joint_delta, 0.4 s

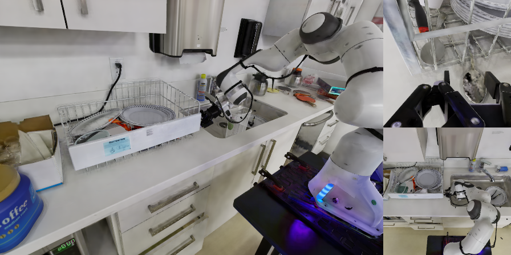R joints -37 53 37 -108 52 147 47, 639 117 167, 23 79 -58, 95 -30 -3, 55. Camera -38 701 669, 66 -56 -50, -60 -79 9

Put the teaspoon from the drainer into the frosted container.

R505534499526503518485500
